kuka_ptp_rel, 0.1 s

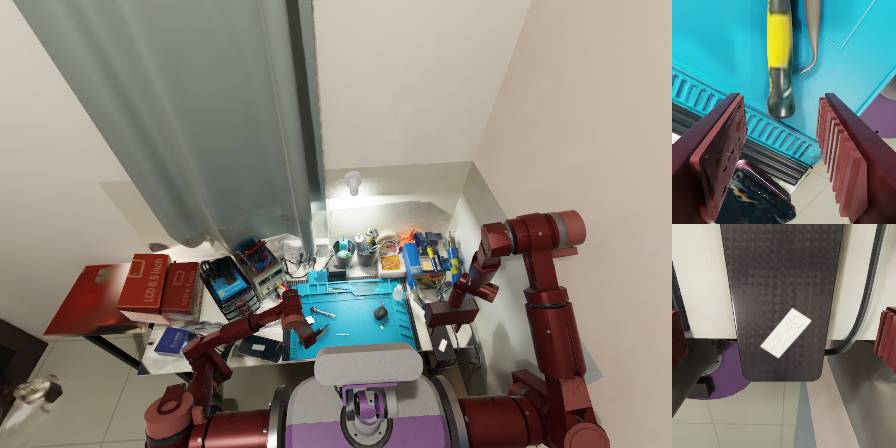R joints 38 96 75 113 36 26 -41, 341 -345 67, -10 0 -100, 5 -100 0, 88. L joints 38 75 -26 -112 -58 114 -23, 355 178 59, -1 0 -100, -85 -53 0, 32. Camera -100 40 1159, 68 -1 -74, -5 -100 -3

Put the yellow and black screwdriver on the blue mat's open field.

R: PTP_REL {A1 0.01, A2 -0.09, A3 0.08, A4 0.00, A5 -0.28, A6 -0.09, A7 0.23}
R: GRIP(85.9)
